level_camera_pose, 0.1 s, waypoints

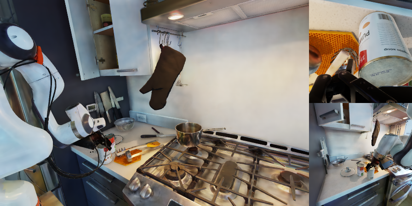R -346 474 833, 20 90 38, -89 0 46, 87. Camera 562, -2 25 97, 100 8 0
R414619458520590538411500546087

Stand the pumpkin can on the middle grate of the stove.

R413619458520591537411501546036
